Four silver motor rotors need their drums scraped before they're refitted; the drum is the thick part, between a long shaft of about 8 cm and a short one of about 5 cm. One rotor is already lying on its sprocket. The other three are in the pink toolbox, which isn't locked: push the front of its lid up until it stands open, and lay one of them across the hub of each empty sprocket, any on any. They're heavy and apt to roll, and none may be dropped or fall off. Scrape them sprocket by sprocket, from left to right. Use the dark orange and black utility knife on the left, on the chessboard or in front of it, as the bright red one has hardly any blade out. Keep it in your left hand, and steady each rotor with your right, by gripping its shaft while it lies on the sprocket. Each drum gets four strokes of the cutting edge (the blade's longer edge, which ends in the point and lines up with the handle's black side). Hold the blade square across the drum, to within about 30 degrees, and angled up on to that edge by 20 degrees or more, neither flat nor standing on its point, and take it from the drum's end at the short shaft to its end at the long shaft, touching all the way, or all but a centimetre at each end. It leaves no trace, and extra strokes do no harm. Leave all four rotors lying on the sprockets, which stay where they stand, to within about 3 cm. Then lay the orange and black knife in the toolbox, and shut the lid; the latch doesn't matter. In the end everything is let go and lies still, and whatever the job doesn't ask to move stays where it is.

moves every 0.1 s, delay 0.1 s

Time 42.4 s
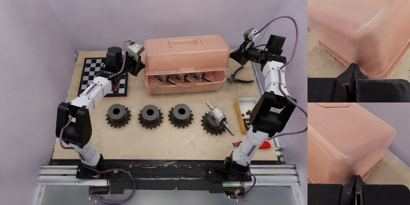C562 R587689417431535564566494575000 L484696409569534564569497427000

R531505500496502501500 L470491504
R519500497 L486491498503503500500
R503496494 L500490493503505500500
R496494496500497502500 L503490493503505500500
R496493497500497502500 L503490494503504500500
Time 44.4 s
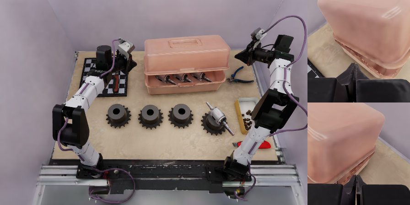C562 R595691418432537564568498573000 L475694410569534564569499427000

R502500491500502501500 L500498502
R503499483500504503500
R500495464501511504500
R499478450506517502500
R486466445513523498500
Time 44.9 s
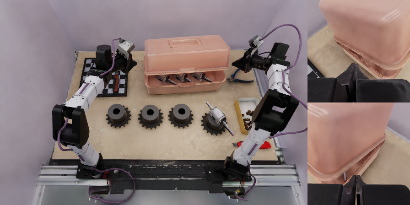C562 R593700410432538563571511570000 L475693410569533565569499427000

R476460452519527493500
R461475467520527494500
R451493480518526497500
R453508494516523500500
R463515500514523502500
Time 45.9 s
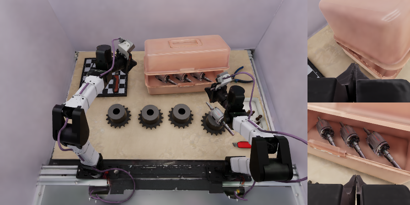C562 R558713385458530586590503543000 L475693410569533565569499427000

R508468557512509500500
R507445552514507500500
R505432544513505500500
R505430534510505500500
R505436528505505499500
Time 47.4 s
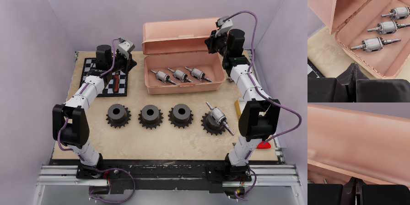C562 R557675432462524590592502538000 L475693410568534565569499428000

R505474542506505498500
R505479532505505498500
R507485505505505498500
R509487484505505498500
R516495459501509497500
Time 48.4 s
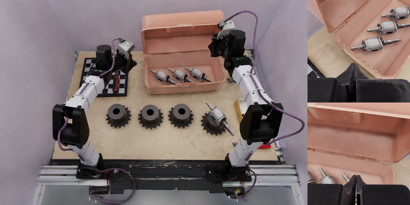C562 R562678423474536589596503527000 L475693410568534565569499428000

R526512469489517495500
R521513475490514496500
R516503483495510497500
R511493488499507497500
R509486493502505497500
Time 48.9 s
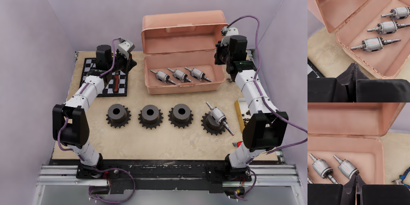C562 R568685414487550586599502513000 L475693410568534565569499428000

R507483495504505498500
R507482496505504498500
R506481497505504498500
R505483497505503498500
R504488499503502499500
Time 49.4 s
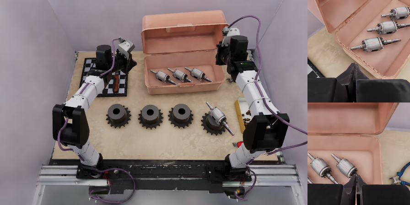C562 R570683413490550586599501511000 L475693410568534565569499428000

R502496501
R500501502
R500502502
R499502502
R499502502
R499502502
R499502502
R499502502
R499502502
R499502502
R499502502
R494505504499496498540 L494501498499496500500
R488508506498493496540 L487502497497493501500
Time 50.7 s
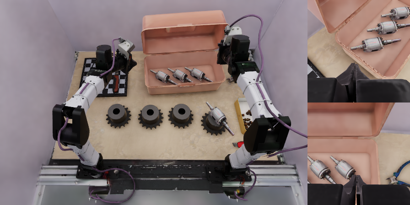C562 R570681412492548587600500509004 L475693410568534565569499428000

R469510506496485492540 L471505493492484504500
R452508505496478488536 L458507487487476505500
R438506499495470484532 L443508481483468507500
R432507493495465481519 L432507478481463508500
R440522495492464479500 L431511477480463508500
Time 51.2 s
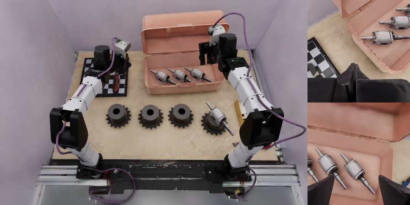C562 R558684415482552583596492525073 L468695410556541572580498440000

R448537499489465478500 L434515477480464508500
R460559507484468479500 L444512480482469507500
R467574512480471480500 L452505482486473506500
R476575511479476484500 L463498486491479504500
R482569508480480487500 L470498488493484503500
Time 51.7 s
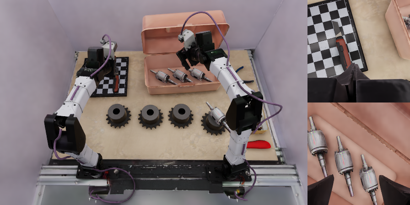C562 R536700420465569563573478565074 L447699404520562576597497476000

R489555500484486491500 L479498490495489502500
R493542496489489494500 L486495492497493501500
R496528491493493497500 L490495494499495501500
R497519492496495499500 L492495495500496500500
R498511493498496500500 L493494496500496500500
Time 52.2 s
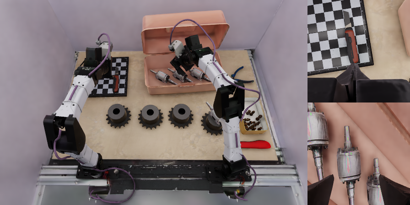C562 R533720423466581547562482576074 L443700403512566574599499485000

R498510493498496500500 L494494496500497500500
R498505495498497500500 L494494496
R498502496499497500500 L496493498
R498501496 L498492499
R498501496 L500493500
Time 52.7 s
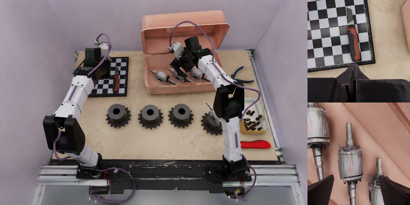C562 R533723422466582545561483577074 L441700402510567573599499488000

R498501496 L500497500
R498501496
R499501497 L501502500
R500501497 L501502500
R501501497 L501502500
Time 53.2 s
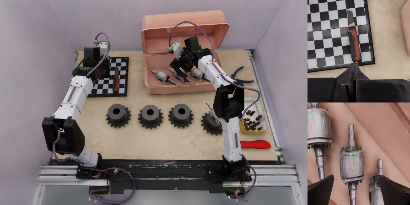C562 R532722422464582545559483579074 L441698402509566574599499488000

R501501498 L501502500
R501501498 L501502500
R501500498 L501502500
L500502500
L501502500
L501502500
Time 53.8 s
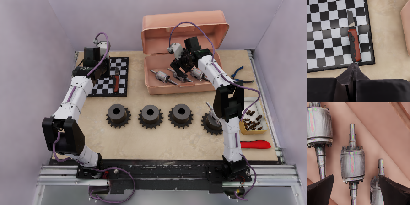C562 R532723422464583544559483579074 L441698402509566574599499488000

L501502500
L500502500
L500502500
R500507501499500500500 L501502500
R500515502498500500500 L501502500
R500529503496500499500 L500502500
R499543504493500498500 L500502500
R499551505492500498500 L500502500
R498550507493500498500 L501502500
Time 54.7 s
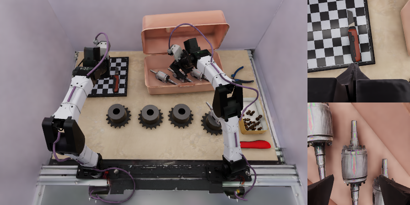C562 R533729421466585540559486580074 L441698402509566574599499488000

R498534509496500499500 L500502500
R497516511
R497503512
R498498510
R498498510
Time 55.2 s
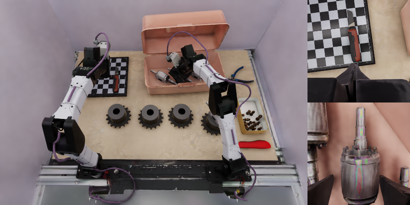C562 R533742421468589533558491581074 L441698402509566574599499488000

R498498510
R498498510
R498498510
R498499509
R499501506
R500502503
R500501502
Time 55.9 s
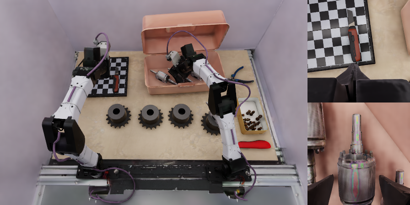C562 R532741422467588535559490580074 L441698402509566574599499488000

hold
hold
hold
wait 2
R500500500500500500460
R500500500500500500460
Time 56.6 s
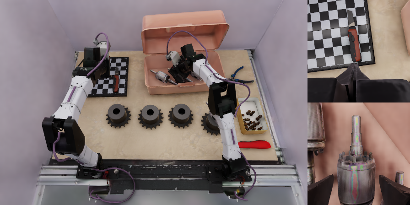C562 R532741423467587535558490580068 L441698402509566574599499488000

R500500500499500500460
R500500500500500500460
R500500500500500500460
R500500500500500500460
hold
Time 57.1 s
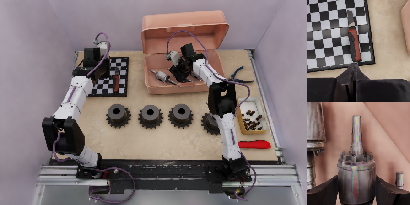C562 R532741423467588535558490581054 L441698402509566574599499488000

hold
R496468513508499503490
R491437525515499506490
R488397531523498507490
R484357537531496510490
R480330531541490508490
R478315524548485505490
R476315506553480502490
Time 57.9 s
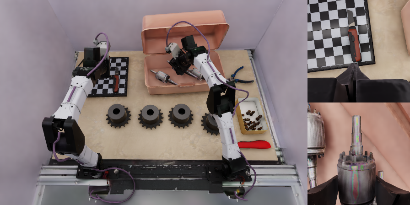C562 R530727428464584541556484581054 L441698402509566574599499488000

R473307490556478499490
R468295480560481502490
R465284477563485506490
R463287472562494512490
R464296466558503517490
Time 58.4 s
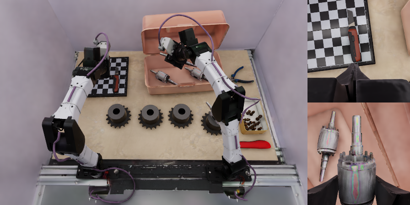C562 R521698420458573553534458584054 L441698402509566574599499488000

R466328455545514522490
R468356447533521526490
R471395442520526529490
R475425440510530530490
R482453442501528528490
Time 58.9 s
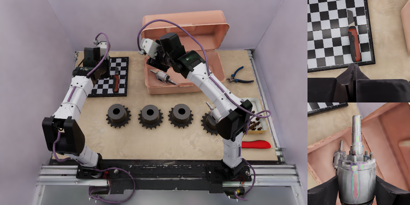C562 R501677399458562567540447574054 L441698402509566574599499488000

R487470447496527526490
R487479454495522527490
R483483460496519528490
R474481472499515534490
R462475483503512540490
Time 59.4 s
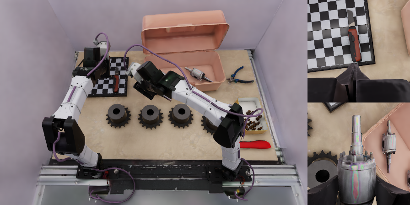C562 R490699374468579553556471577054 L441698402509566574599499488000

R458467494507509539490
R456460501509507537490
R464452507511505529490
R474453511511505523490
R482457512511504517490
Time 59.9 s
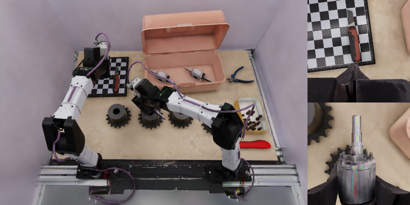C562 R485718364464583543565490575054 L441698402509566574599499488000

R488465511509504513490
R491471509508503510490
R491476508507503508490
R494481506506503506490
R496487505504503504490
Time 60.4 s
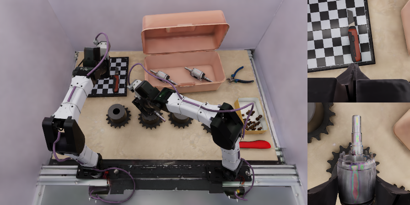C562 R486721362465584540565491575054 L441698402509566574599499488000

R498487503504502504490
R497485503504502504490
R501492500502502501490
R507503495499502498490
R507502495
R506502495
R506502495
R506502495
R506502495
R506502495
R507502495
R506502496
R506502495
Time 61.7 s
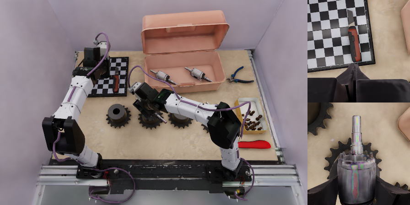C562 R487725361468587538565491575054 L441698402509566574599499488000

R506502495
R506502495
R506502495498500498490
R506502495498499497490
R506502495498499497490
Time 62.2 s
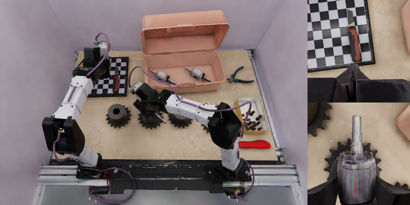C562 R487725361468586540567491574054 L441698402509566574599499488000

R505502495498499497514
R505501496498499498505
R504501497498499498505
R498498502
R495497505
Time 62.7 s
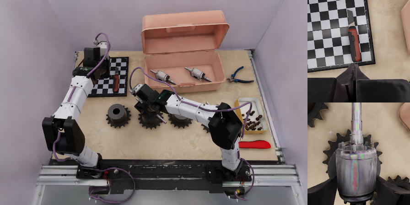C562 R490726359472589536566491574059 L441698402509566574599499488000

R494497506502499502500
R494497506502499502500
R494497506502499502500
R494497505502499502500
R494497505502499502500
R494497505502500502500
R494497505502500502500
R495497505502500502500
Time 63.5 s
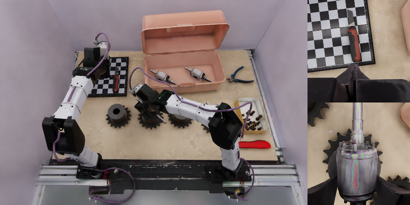C562 R490726359471589536566491575059 L441698402509566574599499488000

R495497505
R496498504
R497499503
R499501502
R500502501
